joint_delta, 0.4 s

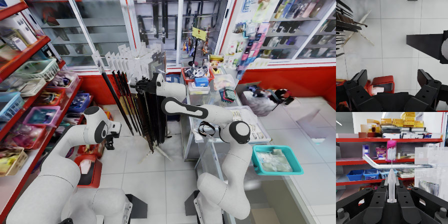R joints 142 -75 -78 -110 -30 174 -86, 573 150 588, 20 98 3, 98 -20 -1, 9. L joints 0 -40 1 -153 -1 112 46, 329 305 314, -3 -1 -100, -100 1 3, 85. Camera -82 -41 1125, 62 -2 -78, -5 -100 -1

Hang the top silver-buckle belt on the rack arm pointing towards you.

R497509500498500503505491
